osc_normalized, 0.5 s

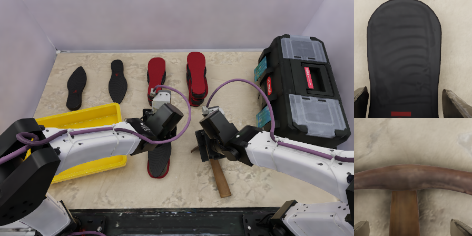R 236 -137 32, 43 9 -90, 24 -97 2, 65. L 318 45 46, 70 -3 -72, -5 -100 0, 57. Camera 0 -7 694, 49 -1 -87, -1 -100 0

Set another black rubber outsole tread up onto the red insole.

[0.001, 0.002, -0.057, -0.002, -0.001, -0.004, -0.45, -0.004, 0.001, -0.023, 0.000, 0.000, 0.000, 0.62]
